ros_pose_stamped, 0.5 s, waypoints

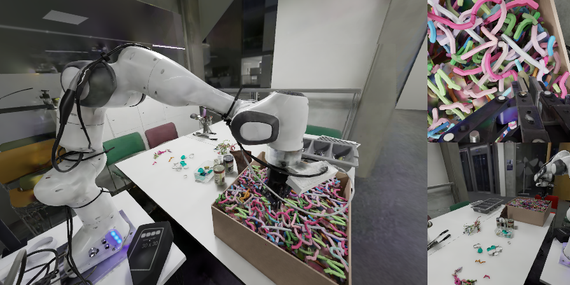R 378 -542 250, -3 -2 -100, -93 36 2, 8. Camera 6 -647 641, 66 63 -41, 66 -74 -7
pose: {position: {x: 0.3784, y: -0.5423, z: 0.2497}, orientation: {x: 0.566, y: -0.824, z: 0.000, w: 0.017}}
gripper: {position: 0.0077}

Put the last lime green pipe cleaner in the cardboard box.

pose: {position: {x: 0.3942, y: -0.6016, z: 0.2056}, orientation: {x: 0.564, y: -0.826, z: -0.001, w: 0.003}}
gripper: {position: 0.0001}
